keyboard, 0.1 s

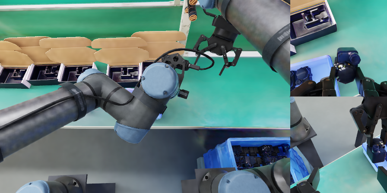R 193 509 358, -37 70 -61, -85 1 53, 87. L 65 576 316, 17 90 41, 92 1 -40, 32. Camera 772, -5 89 45, 100 6 0

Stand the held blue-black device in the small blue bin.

L> a25 f14 s4 k5 q3 j1 x32
